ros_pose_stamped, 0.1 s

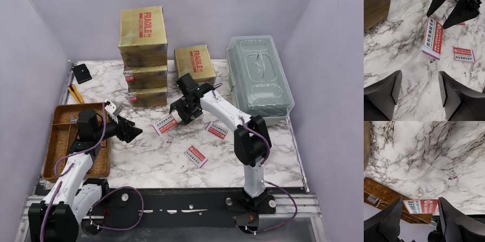R 334 17 110, 17 30 -94, -73 -61 -32, 52. L 257 182 158, 60 -74 -30, -65 -67 36, 54. Camera -133 -19 982, 46 1 -89, 4 -100 1
right_pose: {position: {x: 0.3343, y: 0.0175, z: 0.1097}, orientation: {x: -0.896, y: 0.409, z: -0.016, w: 0.174}}
right_gripper: {position: 0.0519}
left_pose: {position: {x: 0.2572, y: 0.1818, z: 0.1583}, orientation: {x: 0.781, y: -0.202, z: 0.476, w: 0.352}}
left_gripper: {position: 0.0538}

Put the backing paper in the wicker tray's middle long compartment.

right_pose: {position: {x: 0.3383, y: 0.0244, z: 0.1478}, orientation: {x: -0.891, y: 0.387, z: -0.029, w: 0.236}}
right_gripper: {position: 0.0461}
left_pose: {position: {x: 0.2559, y: 0.1712, z: 0.1677}, orientation: {x: 0.768, y: -0.198, z: 0.485, w: 0.368}}
left_gripper: {position: 0.0540}
